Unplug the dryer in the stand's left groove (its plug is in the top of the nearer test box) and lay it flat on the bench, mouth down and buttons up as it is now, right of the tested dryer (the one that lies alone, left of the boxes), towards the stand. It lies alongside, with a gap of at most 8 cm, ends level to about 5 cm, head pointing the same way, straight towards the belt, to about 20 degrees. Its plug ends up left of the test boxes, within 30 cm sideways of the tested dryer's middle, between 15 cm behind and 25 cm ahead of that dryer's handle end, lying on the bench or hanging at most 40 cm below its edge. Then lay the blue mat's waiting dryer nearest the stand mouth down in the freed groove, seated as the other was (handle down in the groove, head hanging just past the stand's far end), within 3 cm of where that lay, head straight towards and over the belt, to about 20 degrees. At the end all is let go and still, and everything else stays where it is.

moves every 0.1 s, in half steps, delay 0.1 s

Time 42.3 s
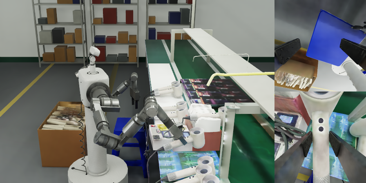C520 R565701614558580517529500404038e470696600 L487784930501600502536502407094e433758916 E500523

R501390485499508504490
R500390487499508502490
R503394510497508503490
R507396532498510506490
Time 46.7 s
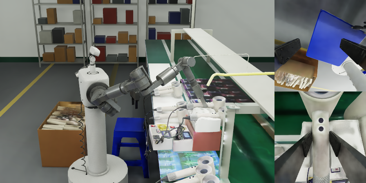C520 R606679685550587501503500400038e510632638 L487784930501600502536502407094e433758916 E500523

hold
hold
hold
R500502500500500500520
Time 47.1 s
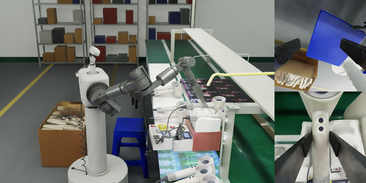C520 R606679685550587501503500400038e510632638 L487784930501600502536502407094e434758916 E500523

R500502500500500500520
R500500500500500500514
hold
hold
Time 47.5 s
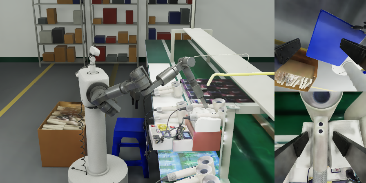C520 R607679685550587502503500400057e510632638 L487784930501600502536502407094e434758916 E500523

hold
R500494500
R500488500
R494470500
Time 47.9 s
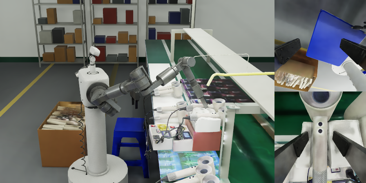C520 R607679685550587501502500400057e510632638 L487784930501600502536502407094e434758916 E500523

R487452500
R478434503
R468424501
R472436500
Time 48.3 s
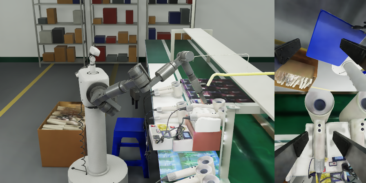C520 R603668685549587501502500400057e509628640 L487784930501600502536502407094e433758916 E500523

R480452501
R489476502
R497494501
hold
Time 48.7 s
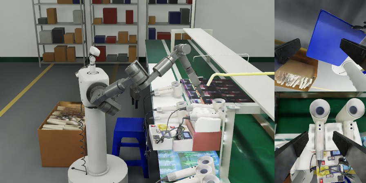C520 R599660685550587501502500400057e507624641 L487784930501600502536502407094e433758916 E500523

hold
hold
hold
hold
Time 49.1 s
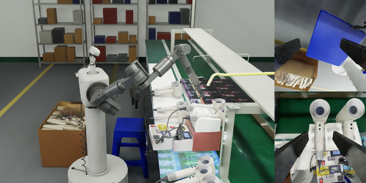C520 R599660685550587501502500400057e507624641 L487784930501600502536502407094e433758916 E500523

hold
hold
hold
hold
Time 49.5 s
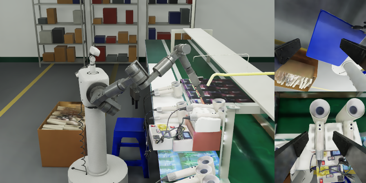C520 R599660685550587501502500400057e507624641 L487784930501600502536502407094e433758916 E500523

hold
hold
hold
hold
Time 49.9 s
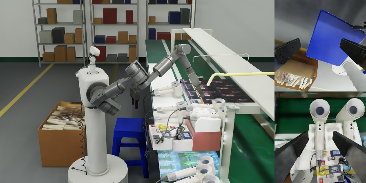C520 R599660685550587501502500400057e507624641 L487784930501600502536502407094e433758916 E500523

hold
hold
hold
hold
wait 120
done
